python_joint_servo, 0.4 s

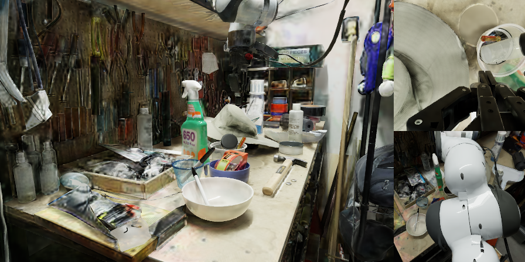R joints -17 33 -23 -74 17 102 -37, 598 -370 196, 0 9 -100, 8 99 9, 4. Camera 306 488 266, 46 -87 -19, -89 -46 -2
arm.servo_j([-0.297, 0.568, -0.399, -1.286, 0.293, 1.786, -0.644])
arm.gripper.move(0.004)

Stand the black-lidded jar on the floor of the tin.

arm.servo_j([-0.085, 0.261, -0.479, -1.836, 0.190, 2.245, -0.307])
arm.gripper.move(0.064)
